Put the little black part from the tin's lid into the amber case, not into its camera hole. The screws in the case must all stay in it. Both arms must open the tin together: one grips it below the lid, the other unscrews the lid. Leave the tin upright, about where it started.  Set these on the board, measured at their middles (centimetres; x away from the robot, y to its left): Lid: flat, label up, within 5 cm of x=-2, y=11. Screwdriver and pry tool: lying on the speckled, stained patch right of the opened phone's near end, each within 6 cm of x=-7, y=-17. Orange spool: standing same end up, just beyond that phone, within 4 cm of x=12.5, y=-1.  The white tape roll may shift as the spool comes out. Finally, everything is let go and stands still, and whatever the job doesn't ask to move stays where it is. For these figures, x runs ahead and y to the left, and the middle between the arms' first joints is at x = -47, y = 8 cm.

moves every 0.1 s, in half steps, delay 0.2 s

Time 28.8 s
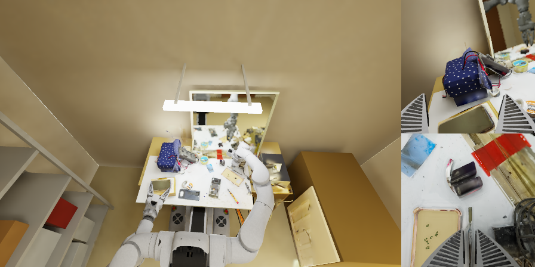C550 R562826424490599512561496579018e577719337 L430776368509535593594528480119e374722222

R500518500
R500512500
R500510498
R500508498
R500506500
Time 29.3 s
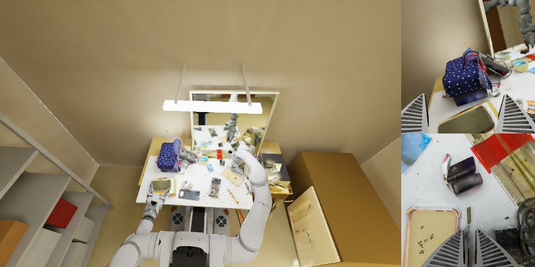C550 R563830424490599512561497579018e575722337 L430776368509535593594528480119e374722222

hold
R502504502
R502504502
hold
R500504502500500500495
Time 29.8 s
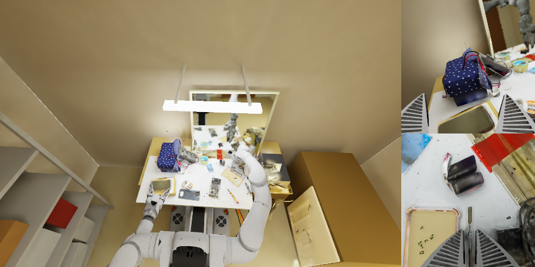C550 R563830424490599511561497579018e575722337 L430776368509535593594528480119e374722222

R500504502500500500495
R502504502502500500495
R504498504502500498495
R504498502500500498495
R506494502502502498495e490504503
